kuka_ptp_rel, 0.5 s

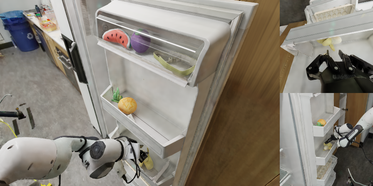R joints -14 29 10 -121 2 191 -2, 731 -61 99, 65 -1 -76, 10 99 7, 46. Camera 438 -421 915, 47 60 -65, 77 -64 -3

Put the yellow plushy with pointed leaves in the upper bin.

PTP_REL {A1 -0.31, A2 0.02, A3 0.20, A4 -0.02, A5 -0.49, A6 -0.06, A7 0.33}
GRIP(45.8)
